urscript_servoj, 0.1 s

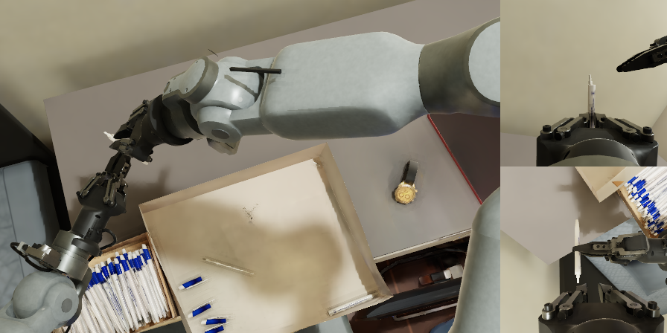R joints 53 63 -103 101 -62 19 -4, 506 85 297, 27 56 -78, -83 55 11, 18. L joints 24 -35 54 -94 -85 -30 8, 519 79 213, 76 -65 -4, -55 -67 50, 9. Camera 152 -24 1248, 25 -8 -96, -32 -95 0
servoj([0.9194, 1.1079, -1.7901, 1.7667, -1.0790, 0.3334, -0.0634]) # right
rq_move(203) # right
servoj([0.4273, -0.6037, 0.9397, -1.6322, -1.4754, -0.5266, 0.1464]) # left
rq_move(229) # left

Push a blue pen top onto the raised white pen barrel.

servoj([0.8896, 1.0090, -1.8293, 1.8559, -1.1796, 0.2335, -0.0077]) # right
rq_move(201) # right
rq_move(255) # left
